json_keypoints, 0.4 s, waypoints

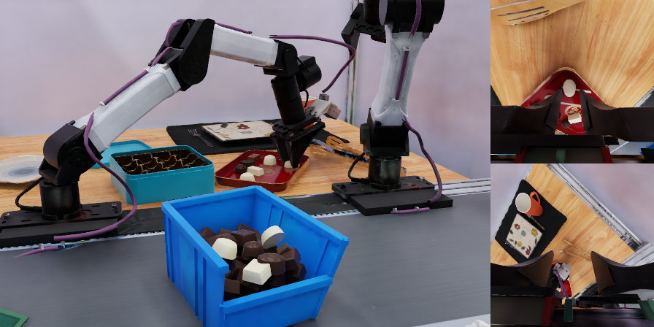R 266 -401 258, 56 -37 -74, -71 -67 -21, 84. L 226 -193 21, 6 -32 -94, -98 -22 1, 39. Camera -860 203 354, 93 -24 -29, -25 -97 0
{"right": {"points": [198.4, -356.6, 346.5, 303.3, -365.5, 268.7, 229.2, -435.7, 246.8]}, "left": {"points": [218.3, -153.7, 134.3, 197.0, -199.0, 21.3, 254.8, -186.1, 20.8]}}

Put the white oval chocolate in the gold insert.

{"right": {"points": [199.0, -356.3, 347.3, 303.7, -365.8, 269.4, 229.1, -435.5, 247.5]}, "left": {"points": [218.9, -153.9, 138.2, 198.2, -202.0, 26.1, 256.9, -189.3, 25.9]}}
